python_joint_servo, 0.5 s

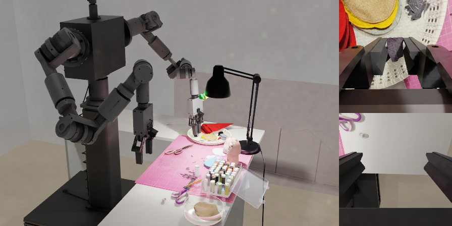R joints 130 -52 -82 -100 51 139 28, 397 -474 262, 0 0 -100, 0 -100 0, 74. L joints 63 63 -39 -104 -36 87 -49, 372 343 43, 9 -4 -100, -38 -93 0, 22. Camera 931 -1680 922, -32 88 -34, 94 34 0
right.servo_j([2.274, -0.906, -1.435, -1.740, 0.893, 2.429, 0.484])
right.gripper.move(0.074)
left.servo_j([1.105, 1.100, -0.681, -1.808, -0.635, 1.519, -0.849])
left.gripper.move(0.022)

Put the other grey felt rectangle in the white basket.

left.servo_j([1.112, 1.110, -0.665, -1.762, -0.619, 1.473, -0.834])
left.gripper.move(0.021)
